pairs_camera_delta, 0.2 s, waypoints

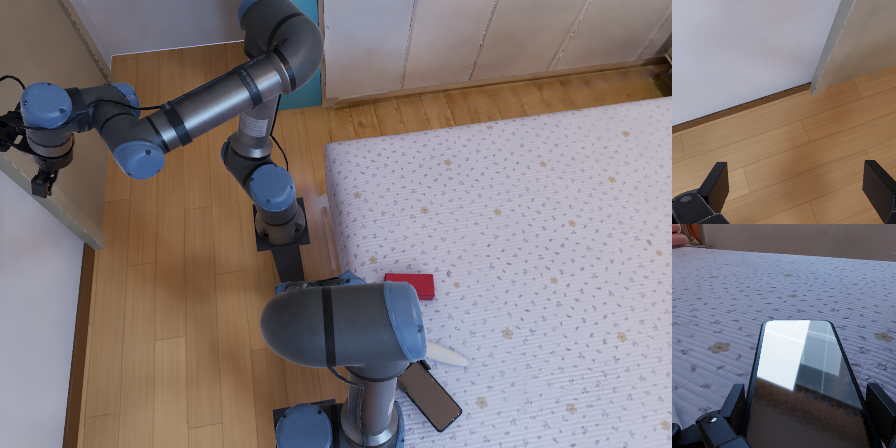R 201 390 1123, 60 79 -12, -78 55 -30, 80. L -645 -109 1033, -46 33 82, 16 -88 44, 88. Camera 1228, 0 -47 -88

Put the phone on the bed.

R: position x=+35 y=+59 z=-28 rotation rx=+1.9 ry=+0.9 rz=+4.0 grip=-41 | L: position x=+0 y=+0 z=+0 rotation rx=+0.0 ry=+0.0 rz=-0.1 grip=+1
